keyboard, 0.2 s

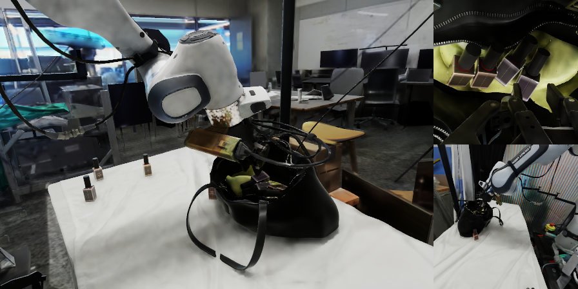R 76 266 595, 31 89 33, -73 0 69, 34. Camera 397, -1 32 95, 100 4 0

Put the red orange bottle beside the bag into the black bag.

> a11 r26 s7 k1 q1
